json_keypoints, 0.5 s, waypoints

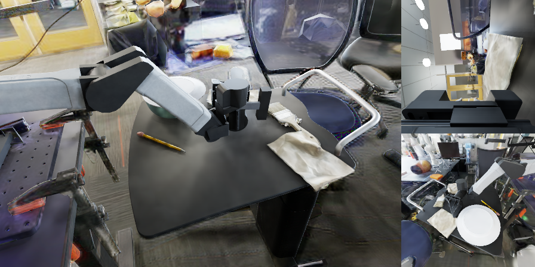R 558 208 68, 29 96 -1, -7 1 -100, 30. Camera 338 -426 422, 20 76 -62, 95 -31 -7
{"arm": {"points": [523.5, 93.3, 69.1, 559.6, 207.9, 92.9, 556.2, 208.6, 43.5]}}

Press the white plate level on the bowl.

{"arm": {"points": [523.5, 93.3, 69.3, 558.4, 208.2, 77.8, 557.3, 208.3, 57.8]}}
